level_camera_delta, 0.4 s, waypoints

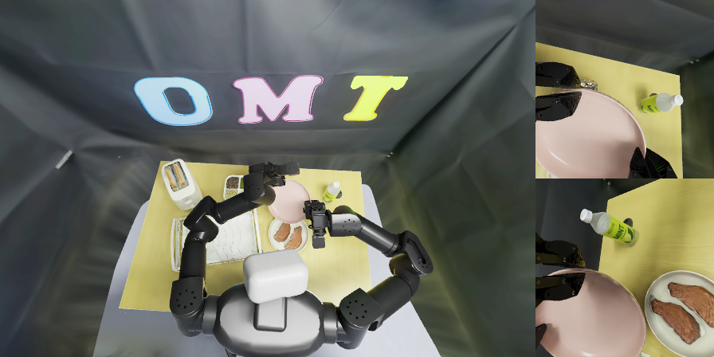R 194 1087 399, 4 82 57, -100 8 -5, 6. L 75 1070 498, 40 88 25, 9 23 -97, 3. Camera 1357, 0 90 43, 100 0 0

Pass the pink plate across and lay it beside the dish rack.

R498500500500500500494 L500500501500500500514
